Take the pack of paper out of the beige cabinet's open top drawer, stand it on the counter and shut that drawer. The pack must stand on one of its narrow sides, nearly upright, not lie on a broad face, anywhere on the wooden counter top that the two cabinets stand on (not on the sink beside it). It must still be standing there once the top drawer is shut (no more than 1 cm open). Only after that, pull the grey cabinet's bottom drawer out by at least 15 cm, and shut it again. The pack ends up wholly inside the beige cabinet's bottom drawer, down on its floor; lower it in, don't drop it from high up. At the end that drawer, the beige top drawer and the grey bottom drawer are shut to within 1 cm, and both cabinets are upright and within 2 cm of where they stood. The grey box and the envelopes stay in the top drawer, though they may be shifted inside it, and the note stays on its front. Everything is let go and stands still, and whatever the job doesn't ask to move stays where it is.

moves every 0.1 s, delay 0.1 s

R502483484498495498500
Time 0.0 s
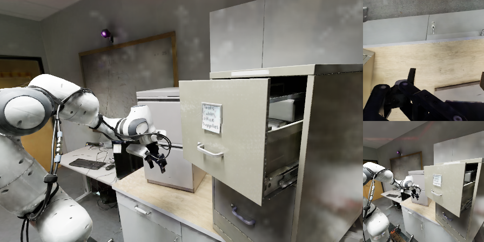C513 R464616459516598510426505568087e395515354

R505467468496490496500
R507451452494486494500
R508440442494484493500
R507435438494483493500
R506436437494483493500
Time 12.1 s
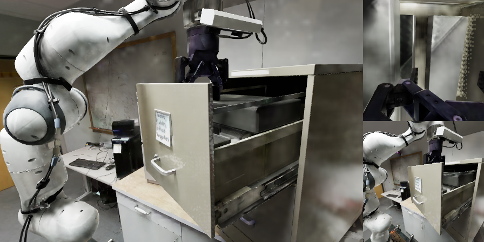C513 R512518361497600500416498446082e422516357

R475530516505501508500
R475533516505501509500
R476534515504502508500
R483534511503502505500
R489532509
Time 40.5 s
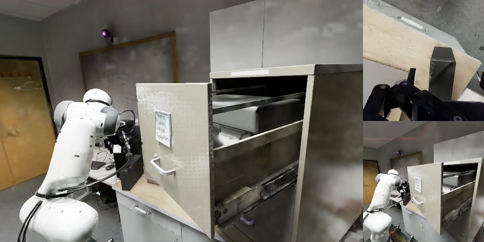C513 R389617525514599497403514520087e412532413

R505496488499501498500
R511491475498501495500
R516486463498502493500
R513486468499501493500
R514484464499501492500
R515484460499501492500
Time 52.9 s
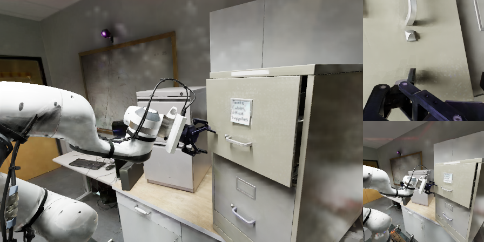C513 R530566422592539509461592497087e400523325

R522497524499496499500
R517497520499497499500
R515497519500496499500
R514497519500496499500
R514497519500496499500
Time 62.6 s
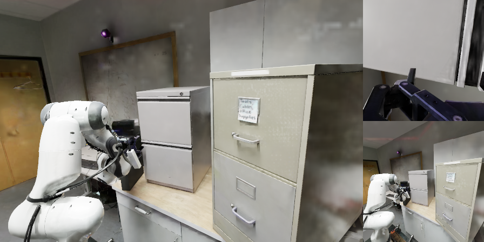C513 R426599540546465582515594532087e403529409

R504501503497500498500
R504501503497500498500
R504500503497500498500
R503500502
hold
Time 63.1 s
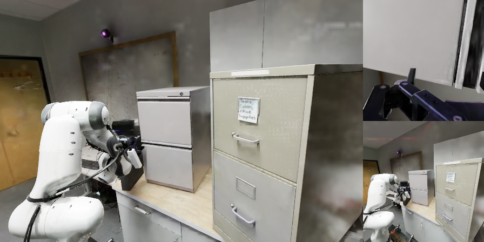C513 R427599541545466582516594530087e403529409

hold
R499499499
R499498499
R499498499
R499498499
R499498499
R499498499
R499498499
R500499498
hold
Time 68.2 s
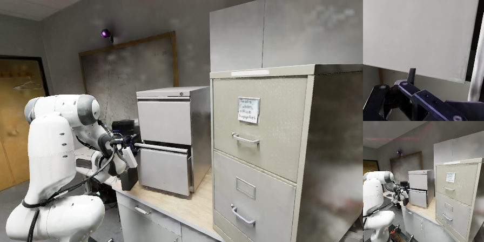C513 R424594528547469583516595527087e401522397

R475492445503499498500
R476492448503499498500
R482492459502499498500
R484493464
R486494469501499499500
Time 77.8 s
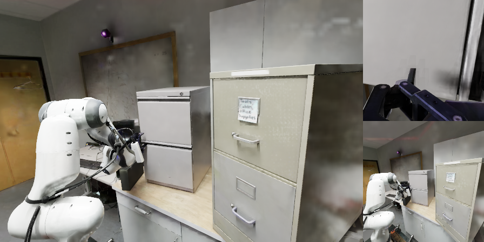C513 R431598545547478585512597519087e403527406

R500500434
R500494446
R506495447502504502500
R513497447502506502500
R519500444503508502500
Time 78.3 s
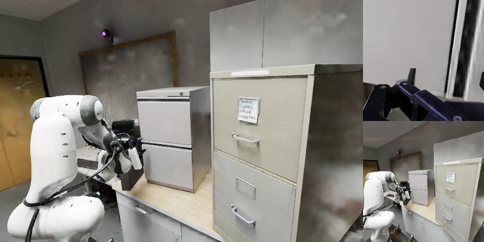C513 R433601531550478584512598518087e403523399

R514500454502505501500
R518501454503506501500
R523501453503508502500
R528503449503509502500
R521501457503507502500
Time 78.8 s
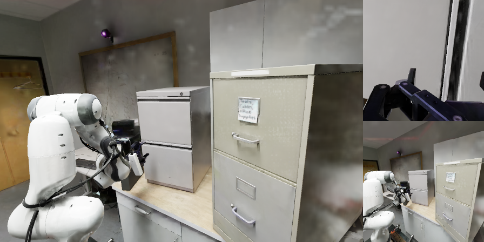C513 R441604519557477579513597519087e404522396

R522501456503507502500
R524501454503508502500
R527503449503510502500
R521501456503508501500
R521501456503508501500
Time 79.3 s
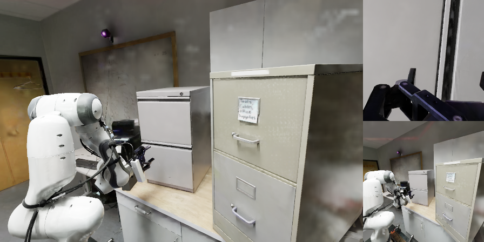C513 R451608508565477572513597519087e405521395

R523501454503508501500
R527503450504509502500
R521501457503507501500
R522502457503508501500
R523502455503509501500
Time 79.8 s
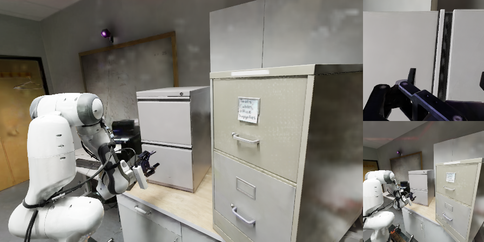C513 R460611496573477565514597519087e406521395

R527504451504510501500
R520502459503508501500
R521504458503508501500
R523505457504510501500
R527506453504511501500
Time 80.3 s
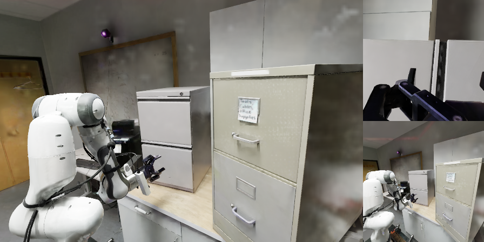C513 R468613486579477557515597519087e407521395

R520505461503509500500
R520506461503509500500
R522506459503511500500
R526507454504513500500
R519505463503510500500
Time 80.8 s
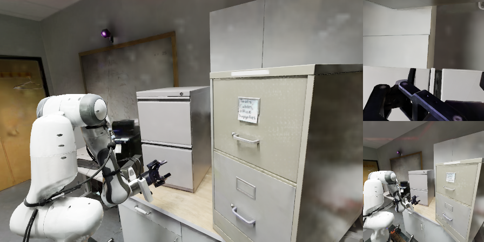C513 R478616475586477546516597520087e408522397

R520505462503510500493
R522505460503512500493
R526506456504514500495
R529506454504516500495
R530507455505517500494
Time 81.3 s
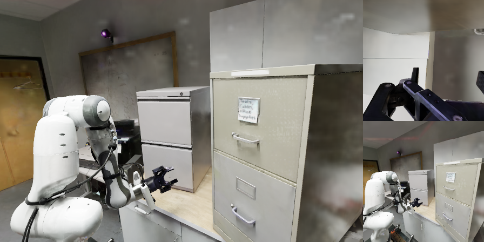C513 R487620463592477532517597520080e410524400

R530507456505517500495
R530507457504518500495
R529508457504518500495
R528508458504518500500
R528508458504519501494
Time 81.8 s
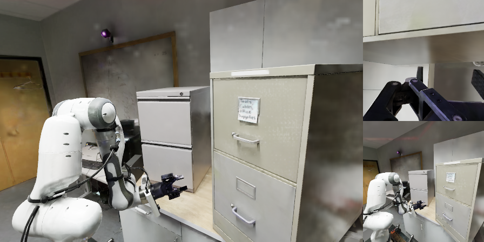C513 R500624447597478509520596520069e414527405

R529509457504519501494
R529510459505519502500
R529512458505519502495
R529513458505519503495
R528512459505519503500
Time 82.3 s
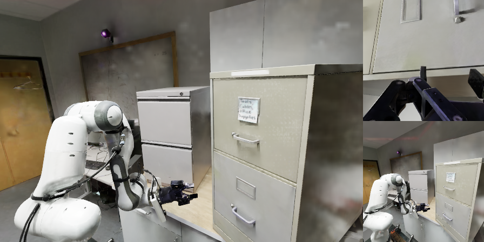C513 R512628433597480485523596519060e419530408

R528512459505519502495
R527512460504519502495
R525512462504518502500
R517509471503513502500
R514507476502512502495
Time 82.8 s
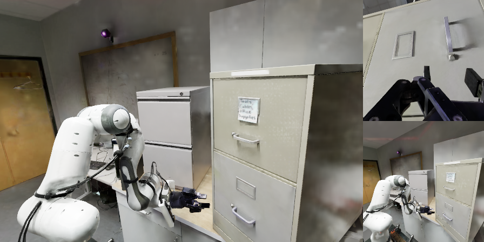C513 R523632420592483464525595518053e426534411

R510506478502511502495
R509505479501510502500
R508504481501509502500
R506503483500508503500
R505502485500507503500
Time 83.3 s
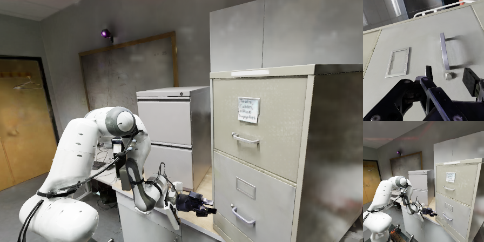C513 R529635413587484454527595518048e430537412

R503501487500507503500
R503501487500507502500
R502501487500506502500
R502501488500506502500
R500501490500505503500
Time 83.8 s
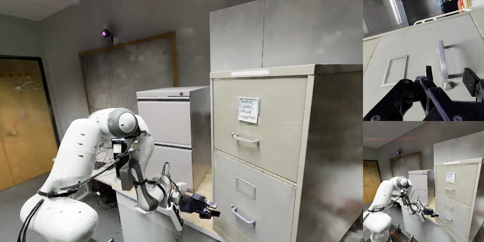C513 R531636410585485449527595518048e432538413

R498500492499504503500
R497499494499503502500
R496498494499503502500
R496498494499503502500
R496498494499502502500
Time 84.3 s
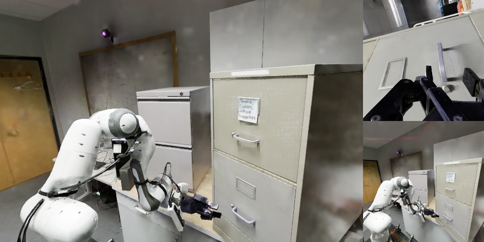C513 R532636410584486447527595518048e433539413

R496497496
R496497497
R496497499
R496497500
R497497499
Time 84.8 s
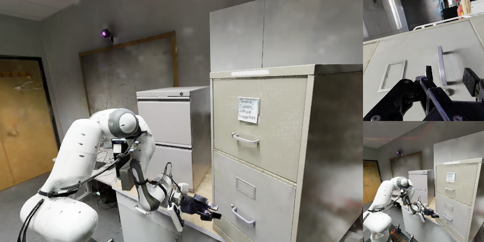C513 R532636408583486446526595516048e432539413

R498498498
R498498497
R499499498
hold
hold
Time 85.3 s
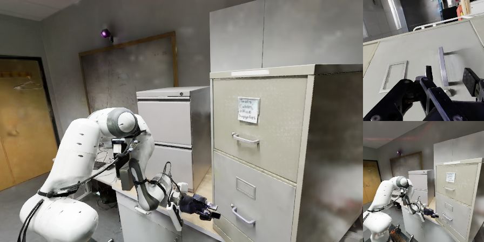C513 R531636408583487446526595516048e432538412

hold
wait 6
R515499497
R529497492
R529498491
R537497488501501500493
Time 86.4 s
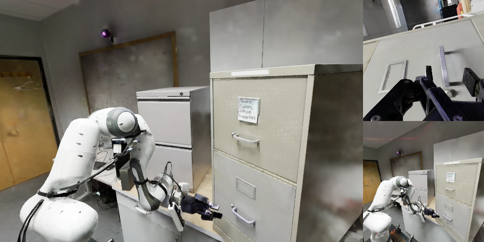C513 R534635407584487447526595516048e432537412

R541498488500501500493
R534499493500501500495
R530500492
R526501493
R519503496
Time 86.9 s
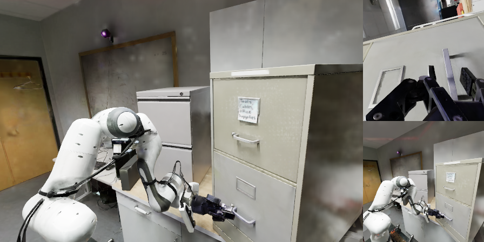C513 R545633402583488446525595518041e436537409

R514504499
R510505501
R508505503
R507505503
R507504503
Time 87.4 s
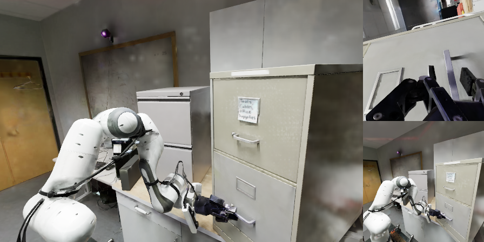C513 R547633401583488446525595518041e437538409

R506504502
R505503501
R503502500
R501501500500500500460
R500500500500500500460
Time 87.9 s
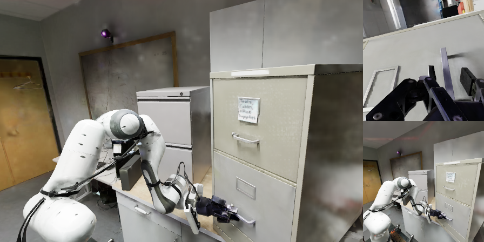C513 R549634401583487446526595516039e438539410

R499499500500500500463
R499499500500500500472
R499499500500500500481
R499500500501500500488
R499500500501500500488
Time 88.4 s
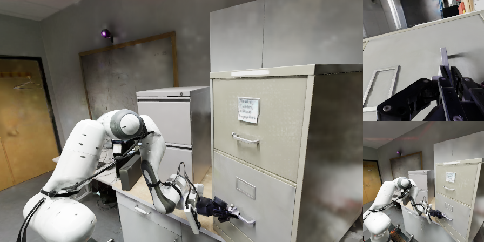C513 R549634401583486446526595516012e439540410

R499500500501500500488
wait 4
R489500494
R479500488
R466500479
R454500471
R443500464
R448500467
R444499465
R442499463
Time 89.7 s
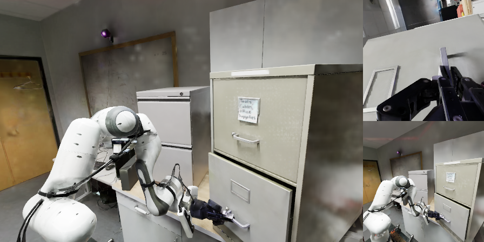C513 R542634396584488447525595517012e436536407

R438499461
R445499465
R443499464
R441499462
R437499460
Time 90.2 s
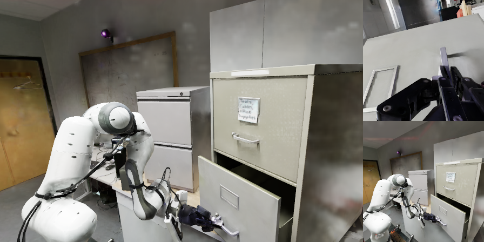C513 R531634389584488447525595517012e432532404

R444499465
R442499463
R441499462
R439499461
R445499465
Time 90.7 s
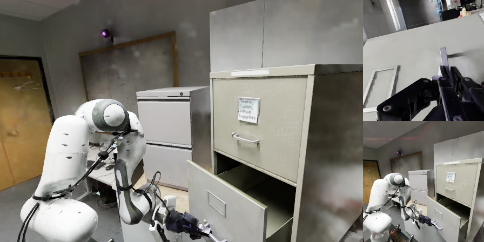C513 R517634380584488447525595517012e428528400

R448499467
R453499470
R457499472
R461499475
R464498477
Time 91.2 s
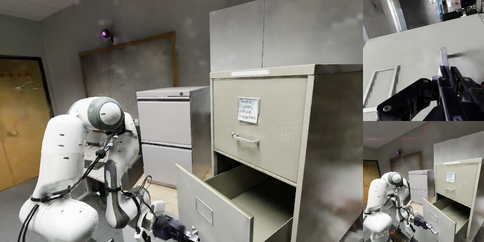C513 R506634374584487447525595517012e425526398

R468498479
R470498481
R471498482
R472498482
R472498482
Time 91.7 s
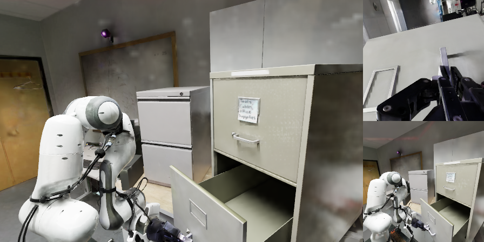C513 R502634370584488447525595517012e424525397

R475498484
R477498485
R480498487
R481498488
R482498488
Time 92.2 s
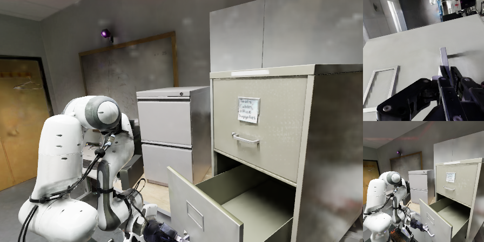C513 R499634369584488447525595517012e423524397

R482498488
R482498488
R482498488
R482498488
R482498488
R482498488
R482498488
R482498488
R482498488
R500500500500500500490
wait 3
R500500500500500500532
R500500500500500500532
R500500500500500500530
R500497499499500499521
R501497499499500499512
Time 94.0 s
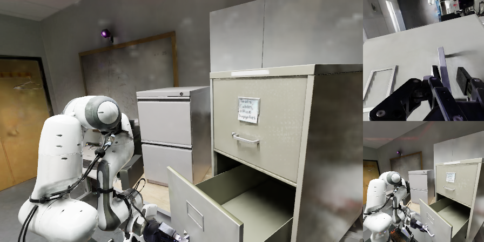C513 R499635369584489447524595518031e423524397

R501497498
R501497498
R500497499
R500498500
R500498500
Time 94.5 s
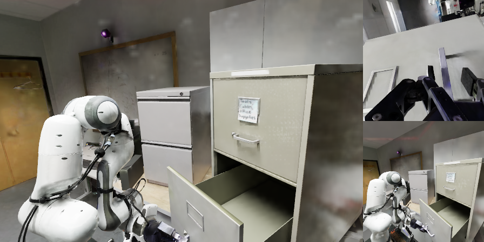C513 R499634369584488447525595518043e423524397

R500498500
R500498500
R500498500
R489498510
R478499520
R474499523
R469499530500500501504
R467499532
R469498531500501502500
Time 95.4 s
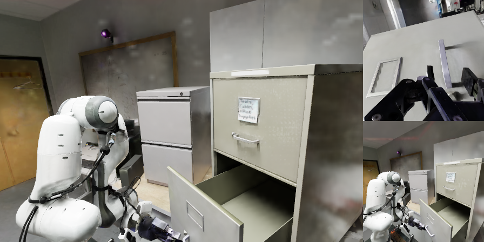C513 R492634376584488448525595518046e419524399

R468497533501500504500
R468496535501500505500
R467494536502500507500
R473493529502501506500
R473492529502500506500
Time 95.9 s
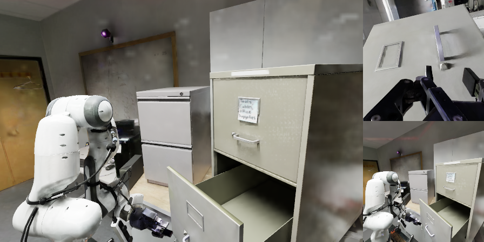C513 R481635389586492450520596519047e412523399

R471492530502500506500
R468493534502500507500
R472494529501500506500
R472493530501500507500
R471493531501500507500
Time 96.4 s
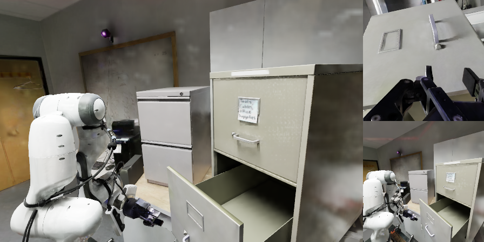C513 R473634399587499451513597521047e407521395

R467493534502500507500
R472493529502501506500
R471493530502500507500
R471494532501500508500
R468494535502500509500
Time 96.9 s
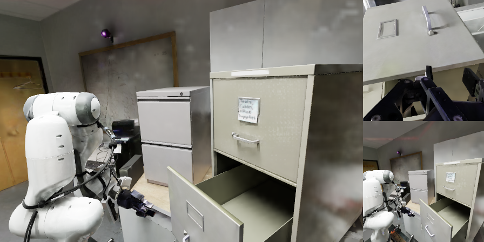C513 R463633412588507453504597523047e404520393

R472495529501500507500
R472495530502500508500
R471496532502499509500
R469496537502499511500
R473496530502499509500
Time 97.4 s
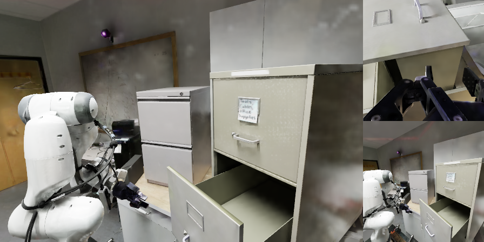C513 R454632424588516456495597525047e401520392

R473498532502499511506
R472500534502499512506
R470501539503498514500
R474502533503499512500
R474503534503498513500
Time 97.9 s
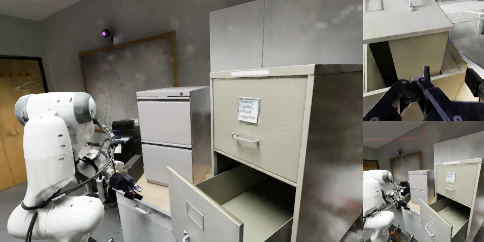C513 R446631437587526459484595527053e400520392

R473504537503498514500
R470505541503497516500
R474504534503498514500
R474505536503498514508
R473506539503497515508
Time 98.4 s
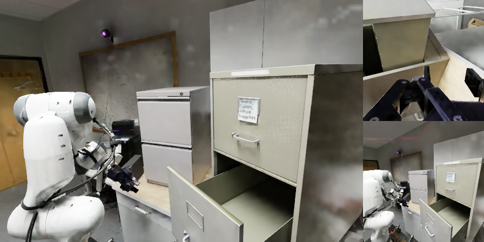C513 R439631450584540464470591529055e400520392

R471507544503496517505
R475507537502497515500
R474508538502497515500
R474509540502497516500
R472510545503497517500
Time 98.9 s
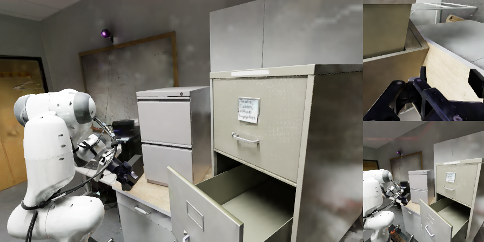C513 R432631463579554470454584530062e400520392

R476509538502498515500
R476508540502498515507
R475509542502497516507
R472509547503497518505
R476509540502498515500
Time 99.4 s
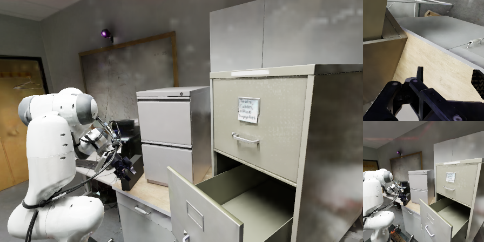C513 R425632477570567476440574530069e400521395

R475508541502498515500
R473509543503497516500
R470509548503496518500
R475508540502497515500
R475507542502497515507
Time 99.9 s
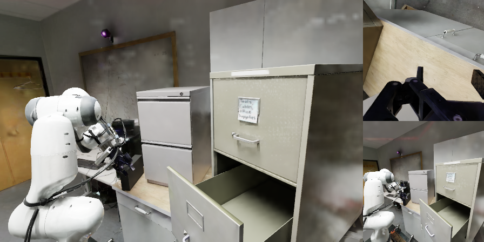C513 R418632490559579481427562530069e401523400

R473508544503497516507
R470508549503496518505
R474507541503497515500
R474507543503497516500
R472508545503496517500
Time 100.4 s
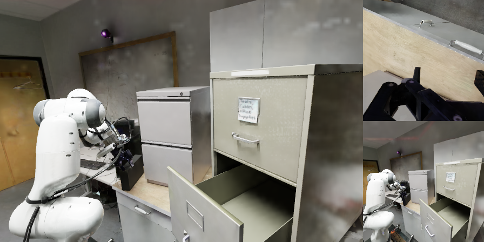C513 R412633503548587486418550528076e402526405

R469507550503496518500
R474506542502497515500
R473507544503497516508
R472507547503496517508
R470506550503496518505
